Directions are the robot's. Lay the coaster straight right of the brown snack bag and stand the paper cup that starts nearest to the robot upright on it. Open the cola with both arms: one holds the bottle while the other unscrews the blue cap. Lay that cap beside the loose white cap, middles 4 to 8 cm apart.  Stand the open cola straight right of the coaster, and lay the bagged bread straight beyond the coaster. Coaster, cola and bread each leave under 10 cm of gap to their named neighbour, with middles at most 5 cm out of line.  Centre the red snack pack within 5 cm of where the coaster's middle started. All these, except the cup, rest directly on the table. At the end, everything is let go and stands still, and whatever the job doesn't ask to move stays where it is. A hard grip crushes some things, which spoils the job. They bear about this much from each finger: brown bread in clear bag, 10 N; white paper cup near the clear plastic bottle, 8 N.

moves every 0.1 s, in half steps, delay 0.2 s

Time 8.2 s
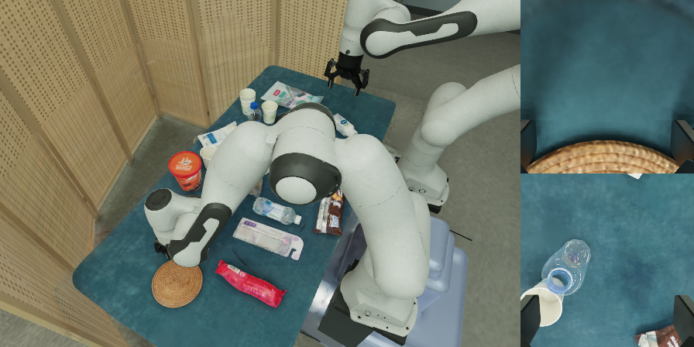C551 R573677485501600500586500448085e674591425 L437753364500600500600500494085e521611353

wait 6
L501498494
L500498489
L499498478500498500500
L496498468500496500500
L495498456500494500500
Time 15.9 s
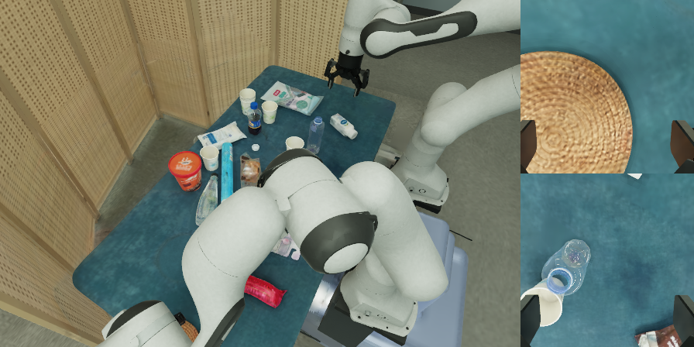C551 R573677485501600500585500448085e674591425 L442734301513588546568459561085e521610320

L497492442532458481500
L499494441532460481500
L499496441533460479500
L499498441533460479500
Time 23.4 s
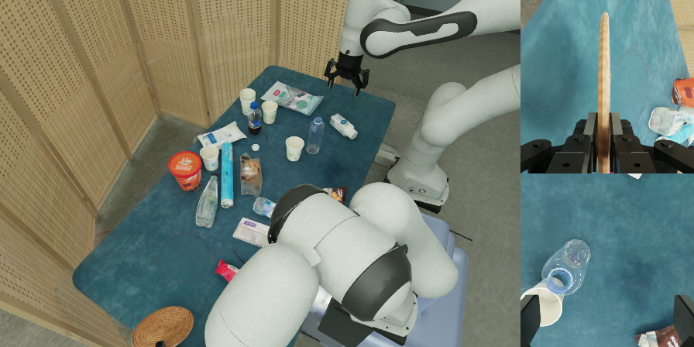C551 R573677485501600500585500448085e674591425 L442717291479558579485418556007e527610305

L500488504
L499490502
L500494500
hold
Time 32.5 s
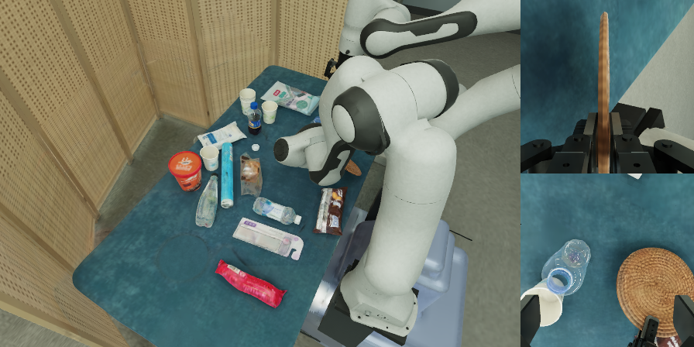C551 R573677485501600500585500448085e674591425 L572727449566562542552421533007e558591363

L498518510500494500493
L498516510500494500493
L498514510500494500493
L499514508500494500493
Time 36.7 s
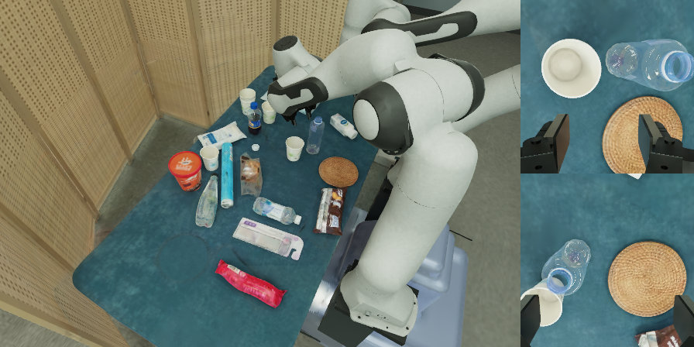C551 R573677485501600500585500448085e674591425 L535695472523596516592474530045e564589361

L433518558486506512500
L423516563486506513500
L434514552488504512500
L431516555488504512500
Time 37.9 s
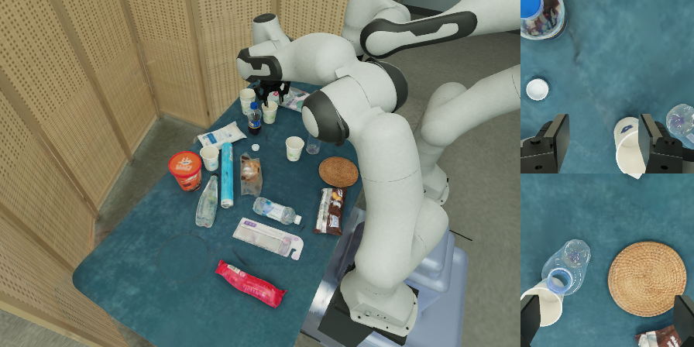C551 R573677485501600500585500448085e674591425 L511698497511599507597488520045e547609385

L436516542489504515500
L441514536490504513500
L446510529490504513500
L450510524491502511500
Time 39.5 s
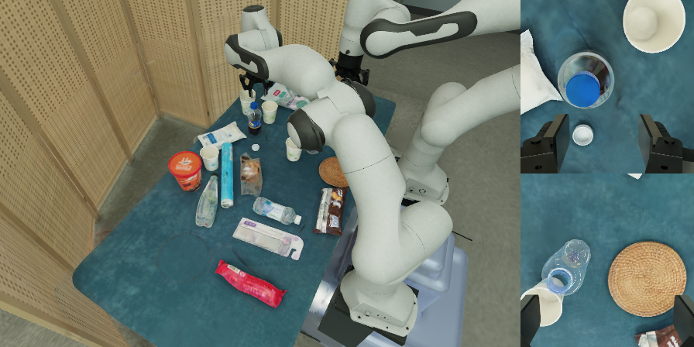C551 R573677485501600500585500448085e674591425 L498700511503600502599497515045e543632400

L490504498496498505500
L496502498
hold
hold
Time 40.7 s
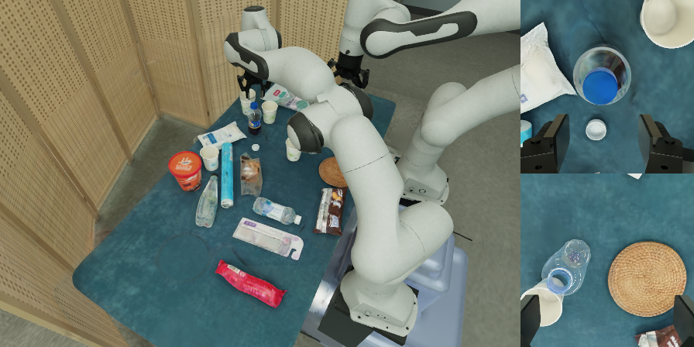C551 R573677485501600500585500448085e674591425 L495703511500600499599500516045e544639403

L492542523e502560516
L499532517505504498500e498524504
L502520512505506498500e494498498
L502512510506506496500e491484492
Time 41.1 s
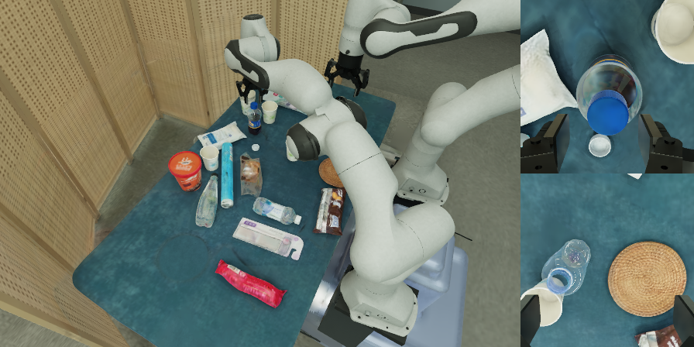C551 R573677485501600500585500448085e674591425 L493712514498600497598502518045e544650407

L501512509506504496500
L498518506506504496500
L497522503506502496500
L498518504504502495500
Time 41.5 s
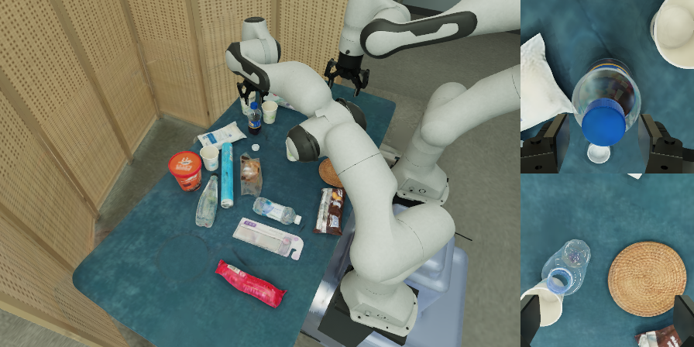C551 R573677485501600500586500448085e674591425 L494713515498600498599502516045e544652407

L500510500e492482492
Le494482493
Le494480493
Le494480493
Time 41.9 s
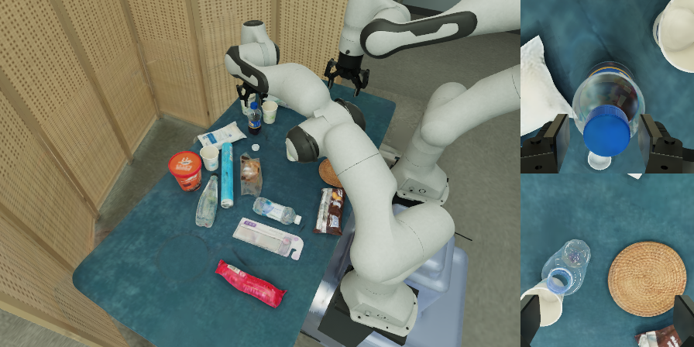C551 R573677485501600500585500448085e674591425 L493715515499600499599502517045e544652407

L503500503e494480493
L503500503e494480493
Le494480493
Le494480493
Le496480494
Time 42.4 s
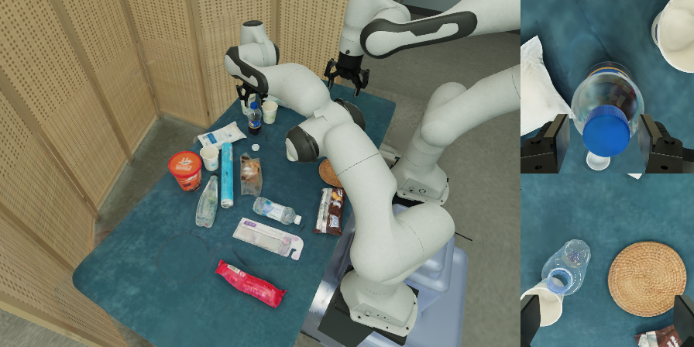C551 R573677485501600500585500448085e674591425 L494715515500600499599500516045e544652407

Le496480494
Le496480494
Le496480494
Le496480494
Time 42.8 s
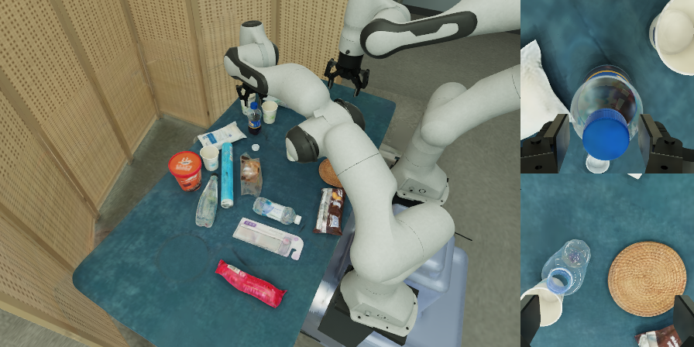C551 R573677485501600500586500448085e674591425 L493716515500600500599500516045e544652407

L502498496e496480494
L501496498e496480494
L501496498
Le497486497
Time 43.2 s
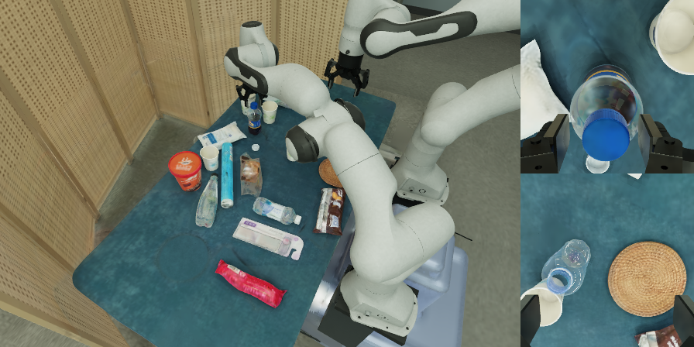C551 R573677485501600500585500448085e674591425 L494716515501600500599499516045e544651407

Le499488497
L503502499500500500460e499488497
L501502498500500500460e499490497
L500502500500500500460
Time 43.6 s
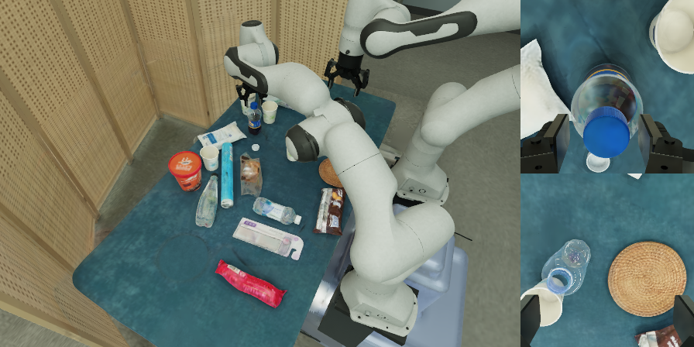C551 R573677485501600500585500448085e674591425 L494715515501600500599499515044e544650407

L500500500499500502471
L500500500499500502472
L500500500499500502472
hold
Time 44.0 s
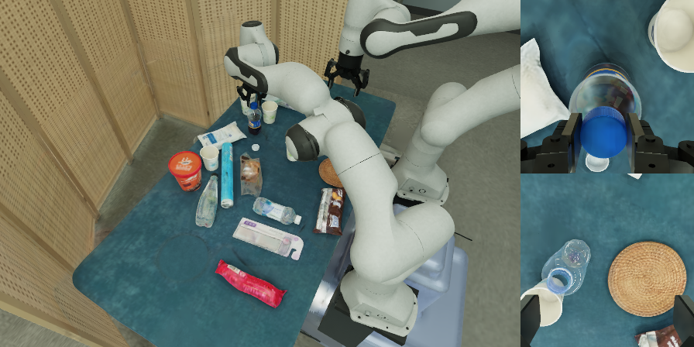C551 R573677485501600500586500448085e674591425 L494715515501600500599499515028e544650407

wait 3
L498468499
L498438499
L507404483e503430482
L513378471e506384466
L523366451e509338443
L533362429
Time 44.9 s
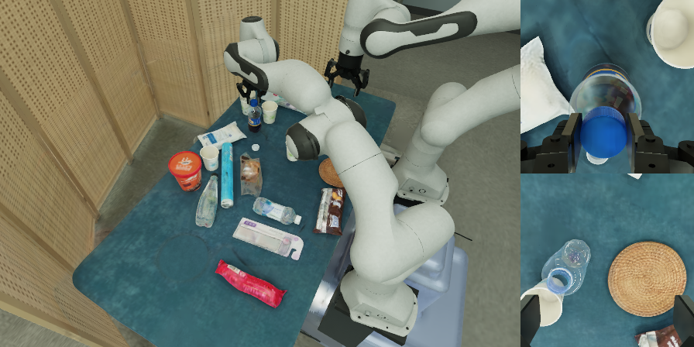C551 R573677485501600500586500448085e674591425 L494708515500600501599500515028e544644405

L525400437
L519442451
L510482472
L506506492
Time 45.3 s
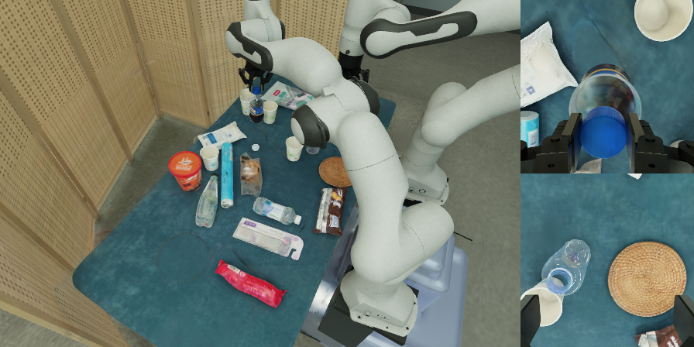C551 R573677485501600500586500448085e674591425 L497689507499600499599501514028e545628399

L501512503503496497490
L499506506503496497490
L498496506503496497490
L498490506
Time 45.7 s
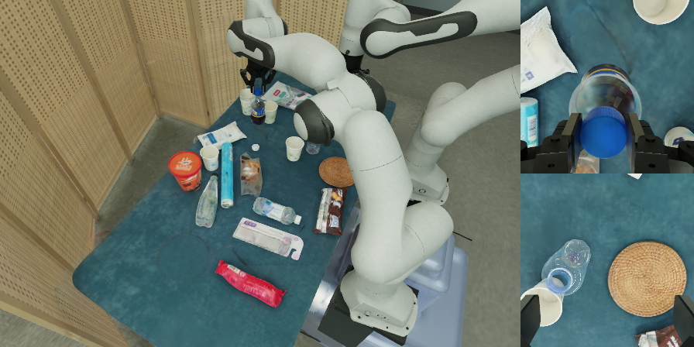C551 R573677485501600500586500448085e674591425 L498692505499600499599501514028e546623397

L499490506
L499490506
L502492505
L503496503
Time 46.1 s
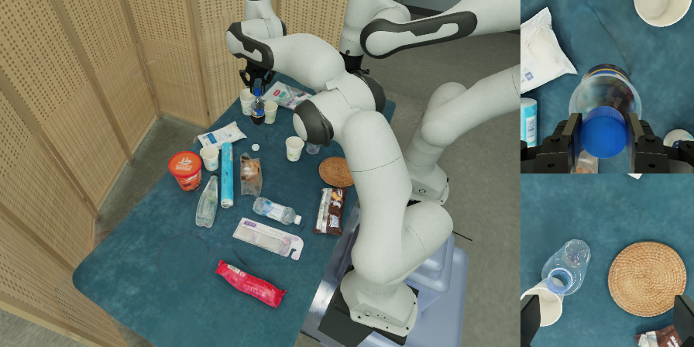C551 R573677485501600500586500448085e674591425 L498691506500600499599501516028e546623396

L502498501
hold
hold
hold
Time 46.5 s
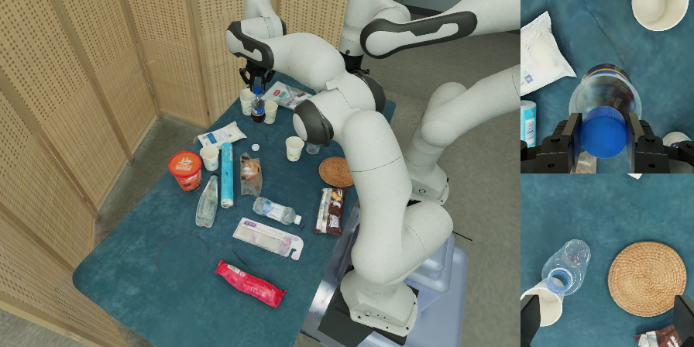C551 R573677485501600500586500448085e673591425 L498690506500600500599500516028e546623396

R503504503e496498498
R511516509493502497500e482494497
R523536518485502494500e461486494
R538558529475504493500e435478494
R549580538464506493500e409470500
R558596542454510495500e385464514 L499502502
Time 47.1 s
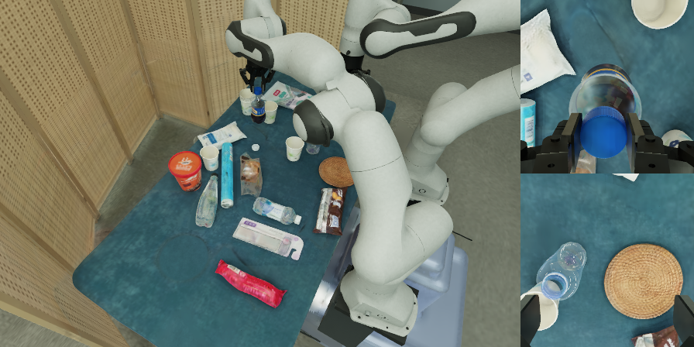C551 R578681487503600495585495448085e669590424 L498690506500600500599500516028e546623396

R564606543447512501500e368460533 L499502502
R567612537441516510500e363462556 L498502504
R568612534440520518500e367466580 L499502502
R567610527440524529500e381474604 L499502502
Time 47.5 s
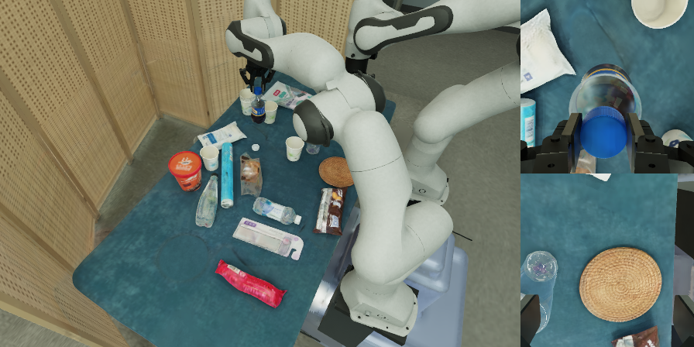C551 R587694492502597474582484446085e658587426 L498690506500600500599500516028e546623397

R562602522444528539500e402482621
R555594519452532547500e425490633
R548584516460536552500e451498638
R537572516467538556500e476506638
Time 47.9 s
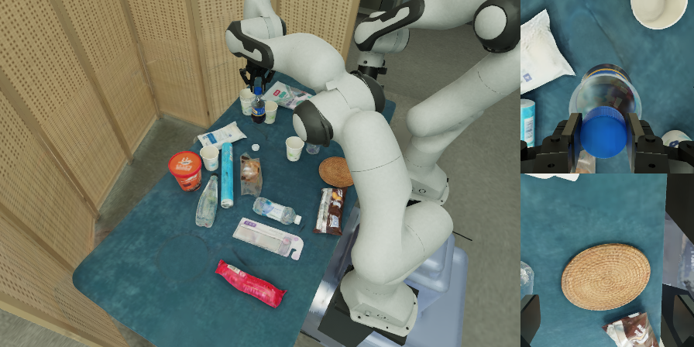C551 R599709496482584450578481440085e644584438 L498690506500600500599500516028e546624397

R529562514476538555500e498512630
R521550518484536552500e513516617
R514540519489534545500e522516601
R507530518493530536500e522516579
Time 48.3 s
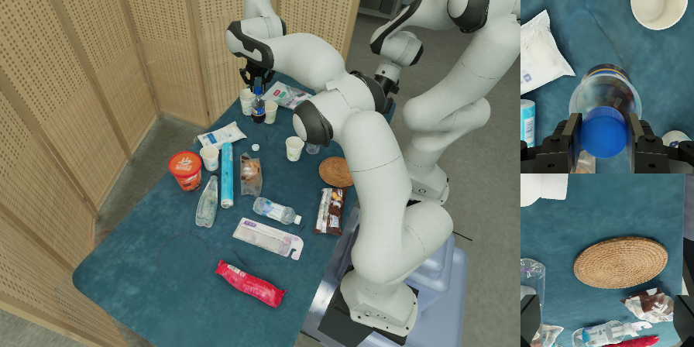C551 R607719497452569446569492428085e640584454 L498690506500600500599500516028e546624397

R504520517497522527500e519512556
R498510514499514517500e511508535
R494502513500508511500
R491498511499506506500
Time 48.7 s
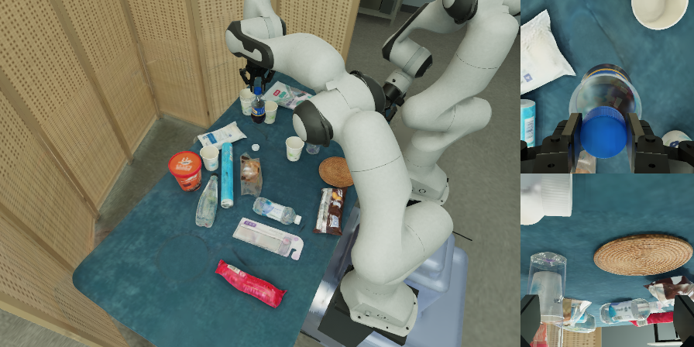C551 R609724498437559450562499421085e643585463 L498690506500600500599500516028e546624397

R491498511499504506500
R491498511500504504500
R493498512500504504500
R493498512500504504500
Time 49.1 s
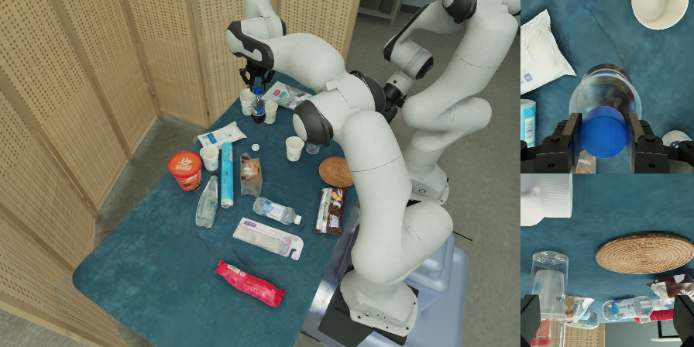C551 R609723498436559450561499421085e643586464 L498690506500600500599500516028e546624397

R496500509
R499500508
R500502504
R499504502
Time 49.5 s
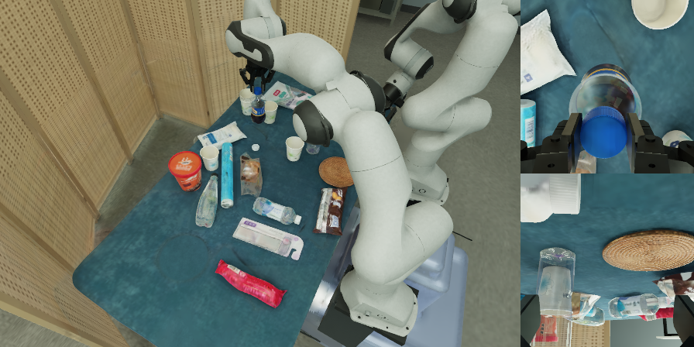C551 R608723499434558452559501420085e643586464 L498690506500600500599500516028e546624397

hold
hold
hold
hold
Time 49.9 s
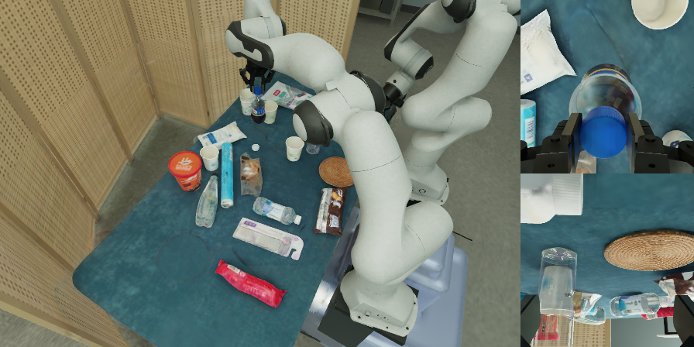C551 R608723499434557452559501420085e643586465 L498690506500600500599500516028e546624397

hold
hold
L521480496500510500490
L543458492500520500490
L562438488500528500490
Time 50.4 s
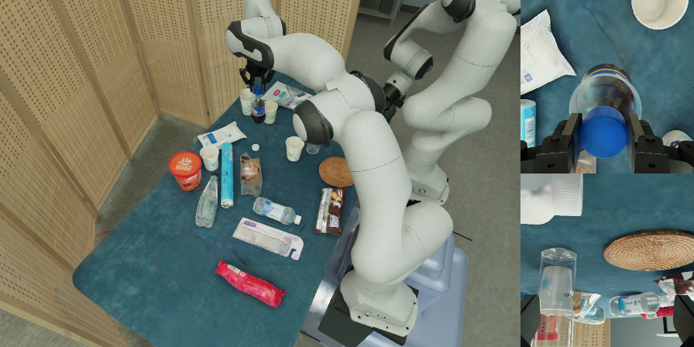C551 R608723499434557451560500420085e643586465 L498690506500600500599500515028e546623397

L559440484500524500490
L563436475498526499490
L566438468498528499490
L571436465496532498490
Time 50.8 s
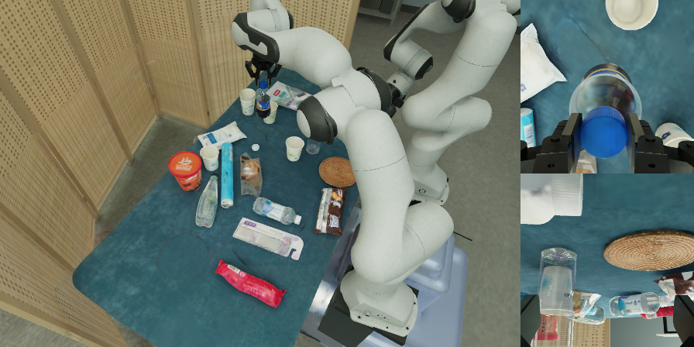C551 R608723499434557451560500420085e643586465 L505682507500600502600500502028e549619395

L560450467496524500490
L564450467496526500490
L567452466497528501490
L576448465497534501490
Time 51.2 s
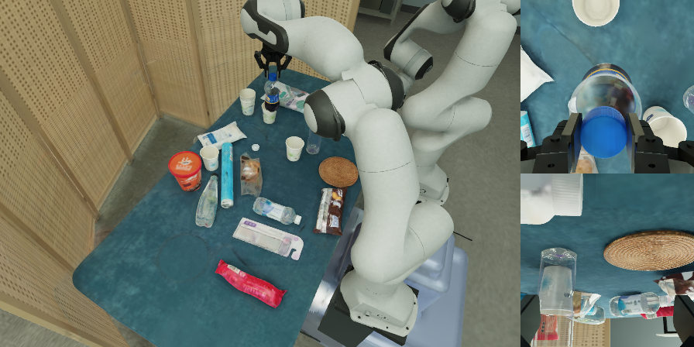C551 R608723499434557451560500420085e643586465 L513673506500600501599500488028e552613392

L562460468497526501490
L570464465497526501490
L576470465497528501490
L586472463497532501490
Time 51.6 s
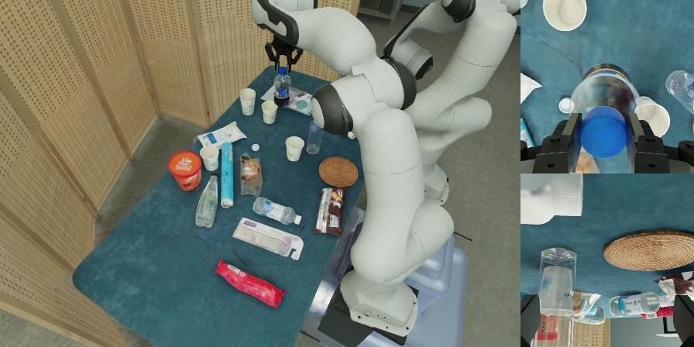C551 R608723499434557451560500420085e643586465 L522666504501600502596500473028e555608388

L597480461497534501490
L602486459497536503490
L605492458497536503490
L579498464499526502490
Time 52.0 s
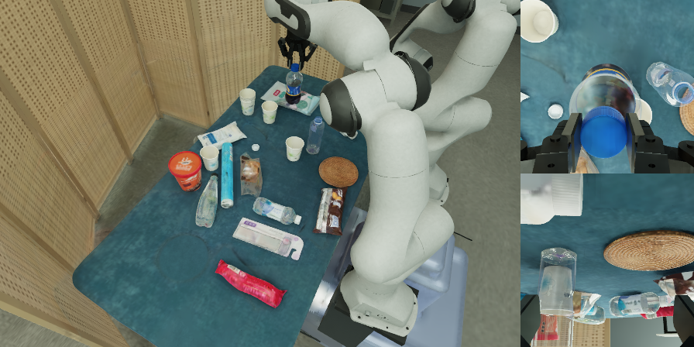C551 R608723499434557451560500420085e643586465 L535662502501600501591499457028e559603385

L578502466499526502490
L577504468501528503490
L589506466501532503490
L574504471501524503490
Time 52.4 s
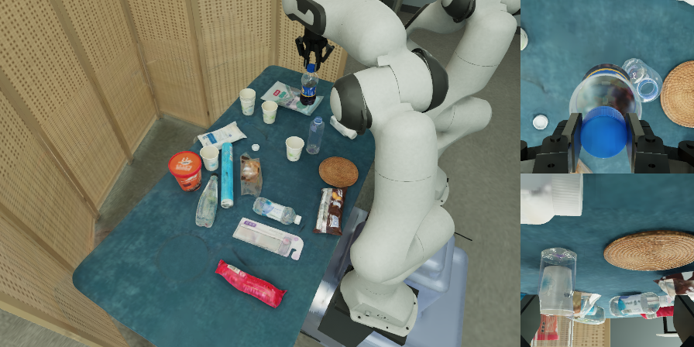C551 R608723499434557451560500420085e643586465 L547661499501600499583499444028e563599381

L579504469501524503490
L581502468503528503490
L590502467504532502490
L574502471503524503490
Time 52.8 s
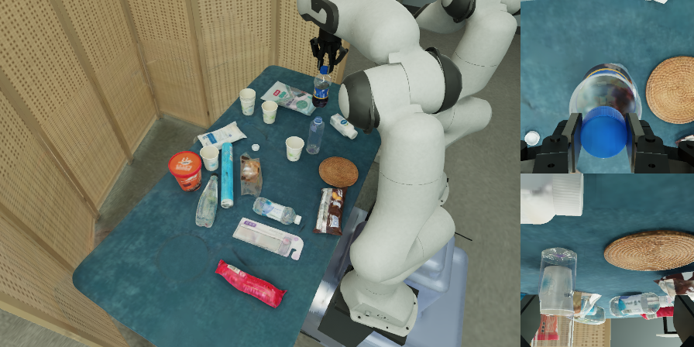C551 R608723499434557452560501420085e643586465 L559661497501600499575498433028e567596378

L576502470501526503490
L579504469501528503490
L588504468501532503490
L571504472503524503490
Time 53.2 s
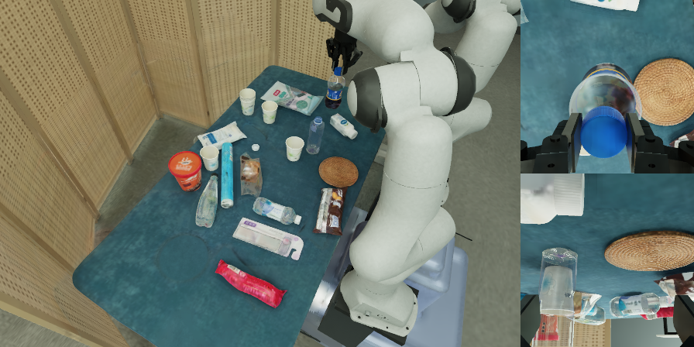C551 R608723500434557452559501420085e643586465 L571661494501600499564498423028e570594375

L573516473503528503490
L574528471504532502490
L569534471504532502490
L553558473504532502490
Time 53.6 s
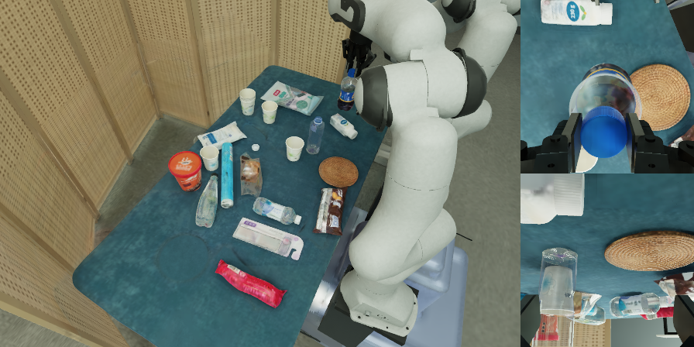C551 R608723500434557452559501420085e643586465 L582662492501600499552499415028e573593374

L536576476503532503490
L522592479501532503490
L511572481501524503490
L504576485503520503490
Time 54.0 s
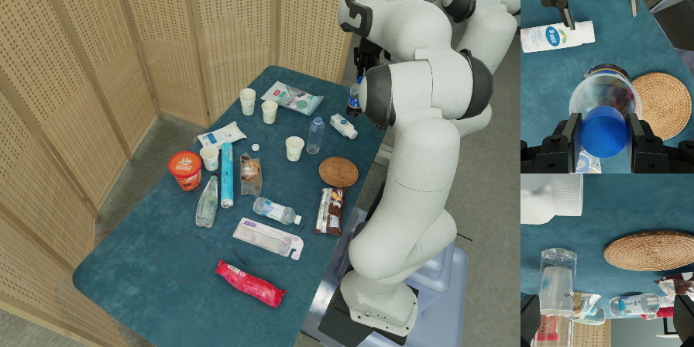C551 R608723499434557452559501420085e643586465 L589671491502600500537499407028e574593373

L501582492503516503490
L498594495503518503490
L496582494502514505490
R486510492 L493588497502510505490
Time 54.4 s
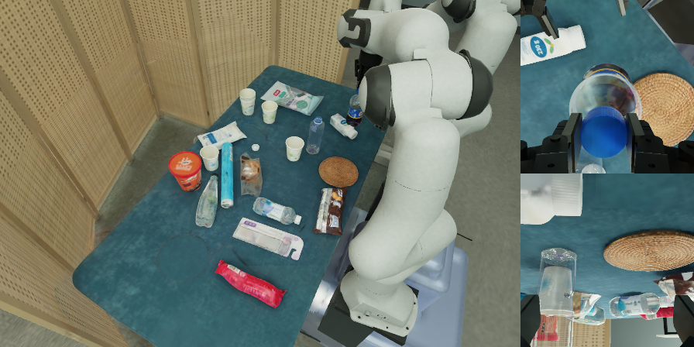C551 R608723499434557452559501420085e643586465 L591681489503600499529499404028e574593374

R471524481 L493590497502508505490
R456534470 L492598499502506505490
R458532471 L493582497502506505490
R455538468 L494586498502504505490
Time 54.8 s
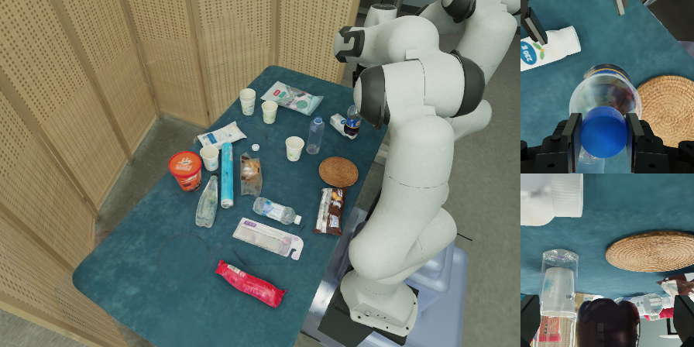C551 R606725498433558453558501418085e643586465 L591693489503600499526498403028e572595377

R455540472 L496586498504504506490
R455542474 L499584497504502506490
R458544476 L502578496504502506490
R460544476497496503500 L503560497502500505490
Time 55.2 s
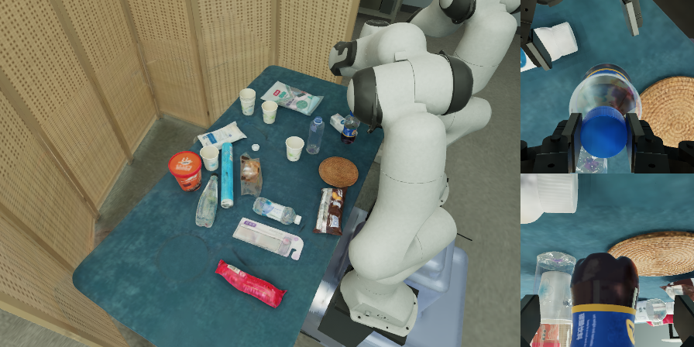C551 R600728494434559454558501418085e641586466 L590705489503600499524498403028e570598381

R461542479497496503500 L503540497502500505490
R465540481497496503500 L503526497504498506490
R469536482497494503500 L503516499503498508490
R471532486497494503500 L503514499503498508490
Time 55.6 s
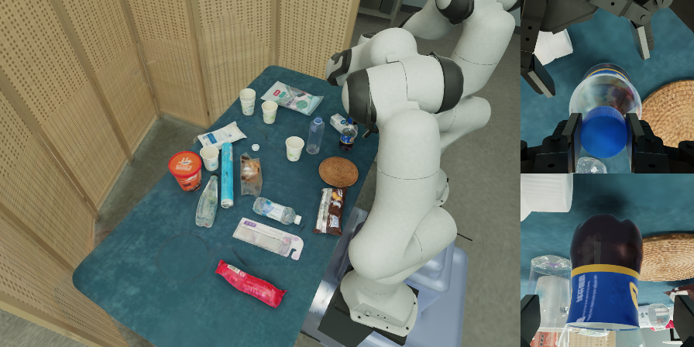C551 R596732491434559454558501418085e639587468 L590712489504600498523498403028e569600383

R472530488498496504500 L503514497504500506490
R474530489 L503516497504500506490
R475530487 L502518496504500506490
R477528488 L502518496502500505490
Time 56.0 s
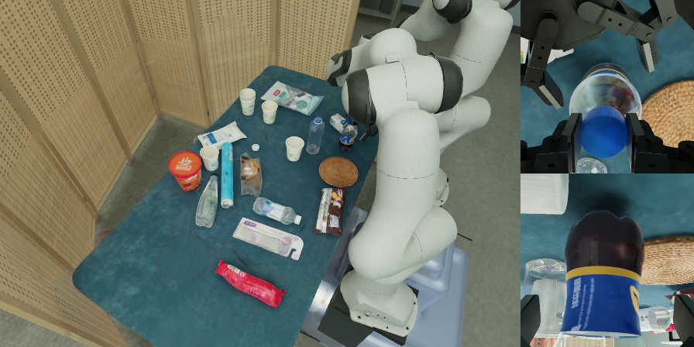C551 R593734489434559454558501419085e638588470 L590713489503600499524498403028e569600384

R481524489497496503500 L502516496502500505490
R482520492497496503500 L503514497502500505490
R485518496497496503500 L503512497504500506490
R486518498 L503510497504500506490
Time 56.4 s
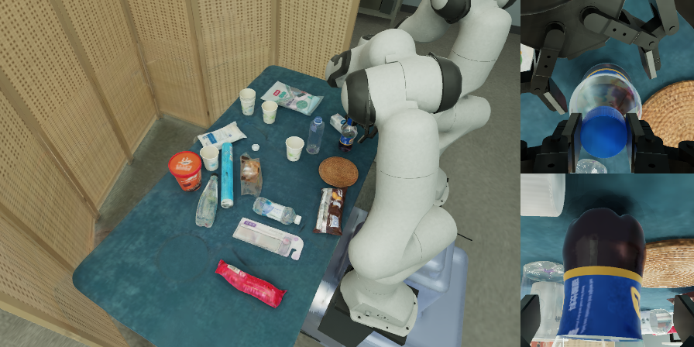C551 R592735488434559454558501419085e638588471 L590714489503600499524498403028e569600384

R486518498 L503508497
R486518498 L504506495
R486516498
R488512502
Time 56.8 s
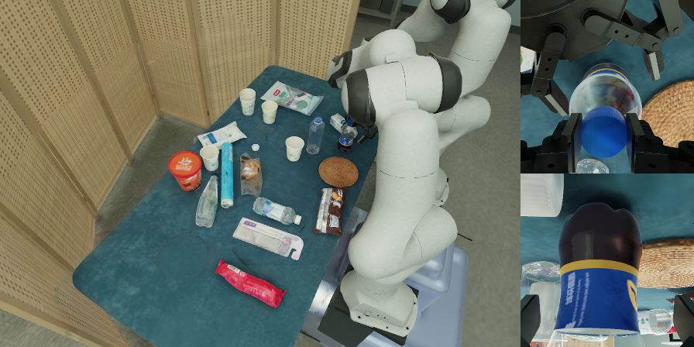C551 R592736487434559453559501419085e637589472 L590715489501600500524500403028e569600384

R491508505
R495504507
R498500504
R501498503
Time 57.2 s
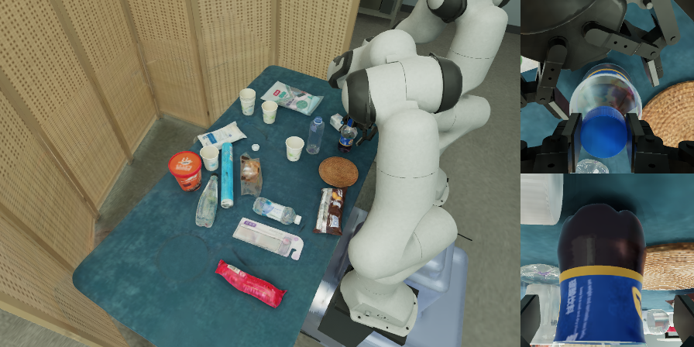C551 R590738487434557451560501420085e637590476 L590715489500600500524500403028e569600384

R503496499
R503494499
R503494499
R503494499
R503494499
R503494499
R503494499
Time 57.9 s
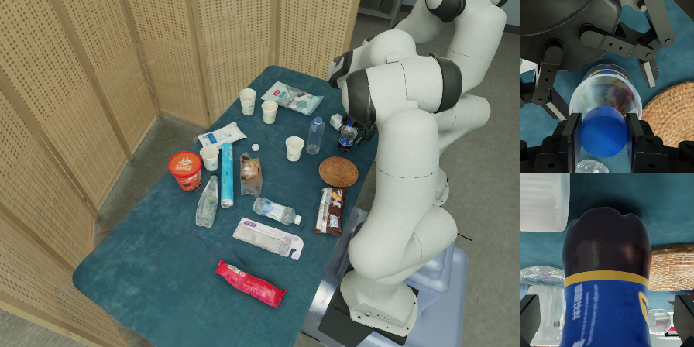C551 R590738488434557451560501420085e637591477 L590715489500600500524500403028e569600384

R503494499
R503494499
R503496499500500500460
R503496497500500500460
R503496497500500500460
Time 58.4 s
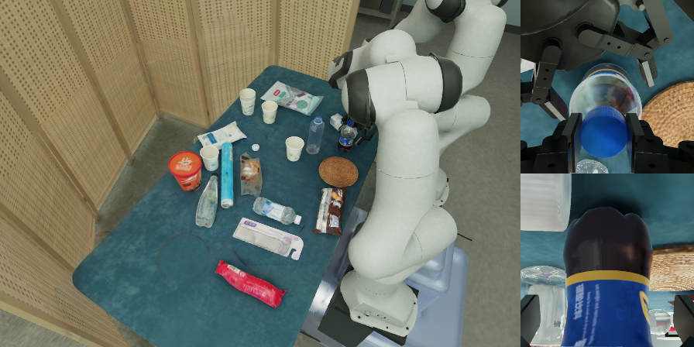C551 R590738488434557452560501420084e637590477 L590715489500600500524500403028e569600384

R504498495500500500460
R503498497500500500460
R501498498500500500460
R501498498500500500460
